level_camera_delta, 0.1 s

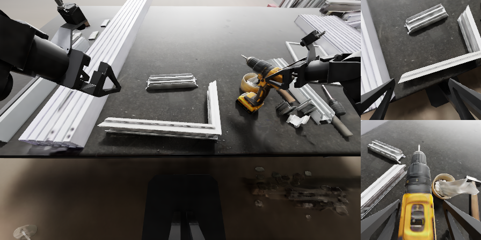R 356 287 355, -39 67 63, 85 0 53, 78. L -203 205 227, 18 88 45, 93 0 -37, 99. Base. Camera 481, 0 87 50, 100 0 0

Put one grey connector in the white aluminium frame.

R501500500499500500502 L500500500500500500500 B500500500
